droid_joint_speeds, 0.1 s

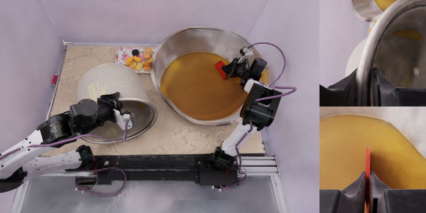R joints -24 109 64 18 -47 -3, 488 -386 129, 85 42 -31, 34 -90 -27, 5. L joints -63 40 56 -38 -20 57, 186 133 323, 70 -62 -36, -53 -11 -84, 19. Camera -172 10 965, 45 -4 -89, -1 -100 4

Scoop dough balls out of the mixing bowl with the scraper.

[-0.01, 0.02, 0.05, -0.03, -0.06, 0.00, 1.00, 0.00, 0.00, 0.00, 0.00, 0.00, 0.00, 1.00]
